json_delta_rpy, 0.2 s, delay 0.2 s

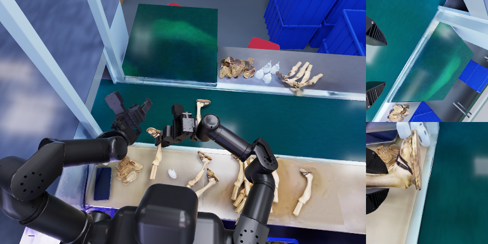R 415 92 133, -7 53 -84, 8 -84 -54, 21. L 521 168 312, 84 -6 -53, 22 -86 46, 56. Camera -5 -37 1158, 47 2 -88, 8 -100 2

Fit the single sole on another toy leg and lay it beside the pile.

{"right": {"position": {"x": -8.8, "y": 1.1, "z": -9.6}, "rotation": {"roll": -5.4, "pitch": -0.7, "yaw": -0.4}, "grip": 0.00}, "left": {"position": {"x": 6.1, "y": 4.3, "z": 6.7}, "grip": 0.61}}
